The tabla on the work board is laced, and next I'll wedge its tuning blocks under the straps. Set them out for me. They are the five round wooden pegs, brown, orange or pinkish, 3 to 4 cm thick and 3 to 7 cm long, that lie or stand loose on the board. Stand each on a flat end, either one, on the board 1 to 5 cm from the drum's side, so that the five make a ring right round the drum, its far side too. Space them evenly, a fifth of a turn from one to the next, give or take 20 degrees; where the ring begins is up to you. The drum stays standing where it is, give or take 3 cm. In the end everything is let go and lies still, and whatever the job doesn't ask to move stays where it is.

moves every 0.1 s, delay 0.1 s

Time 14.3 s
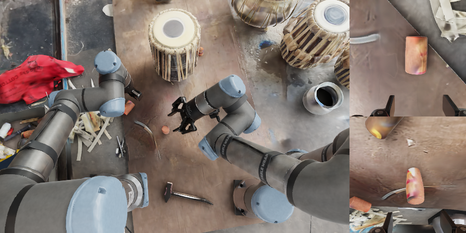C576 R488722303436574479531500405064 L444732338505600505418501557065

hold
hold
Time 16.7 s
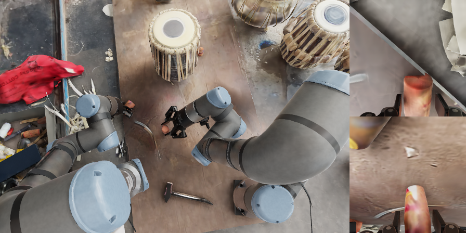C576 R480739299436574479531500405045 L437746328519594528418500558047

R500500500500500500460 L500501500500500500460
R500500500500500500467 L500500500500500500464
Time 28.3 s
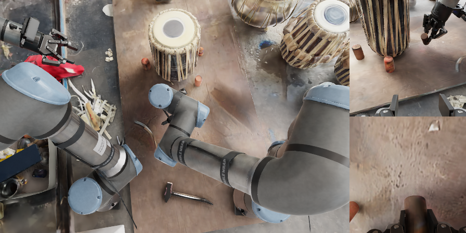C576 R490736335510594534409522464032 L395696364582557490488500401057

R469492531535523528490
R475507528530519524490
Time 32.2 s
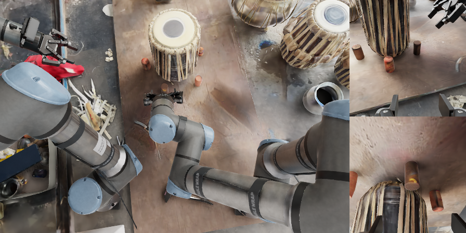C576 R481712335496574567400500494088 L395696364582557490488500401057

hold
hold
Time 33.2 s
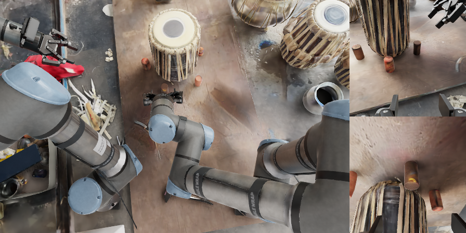C576 R480712335496574567400500494088 L395696364582557490488500401057

hold
hold
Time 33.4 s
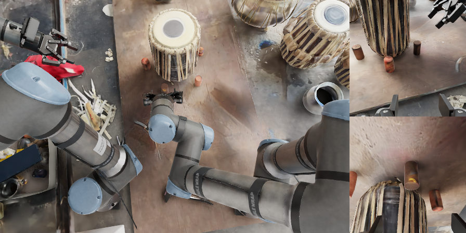C576 R480712335496574567400500494088 L395696364582557490488500401057

done
